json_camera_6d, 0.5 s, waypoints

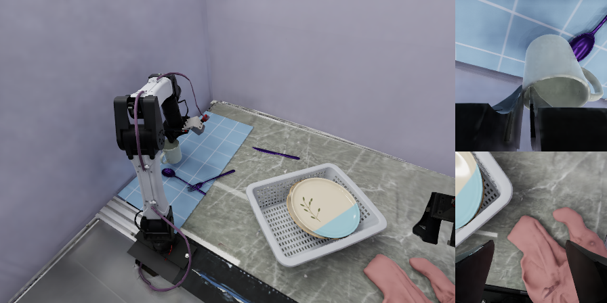R 473 183 467, 22 6 97, 95 21 -23, 86. L -219 -48 852, 11 70 70, -15 71 -69, 7. Camera 703, -1 -68 -73
{"right": {"position": [0.473, 0.183, 0.467], "rotation": [0.223, -0.975, 0.012, 0.950, 0.215, -0.228], "gripper": 0.086}, "left": {"position": [-0.219, -0.048, 0.852], "rotation": [0.983, 0.031, -0.180, -0.148, 0.710, -0.688], "gripper": 0.007}}

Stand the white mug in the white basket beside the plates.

{"right": {"position": [0.473, 0.183, 0.467], "rotation": [0.223, -0.975, 0.013, 0.950, 0.215, -0.229], "gripper": 0.086}, "left": {"position": [-0.093, -0.010, 0.712], "rotation": [0.960, -0.268, -0.080, 0.152, 0.741, -0.654], "gripper": 0.000}}
